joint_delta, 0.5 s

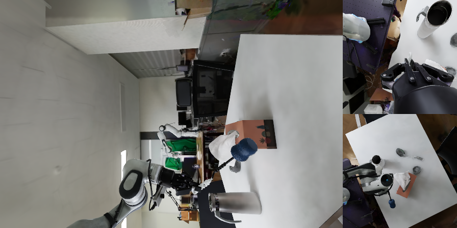R joints -6 -6 1 -139 4 117 62, 402 -22 304, -26 5 -96, 91 36 -23, 10. Camera 97 -619 368, 82 57 7, 5 6 -100

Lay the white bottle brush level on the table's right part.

R476543519388299710729490
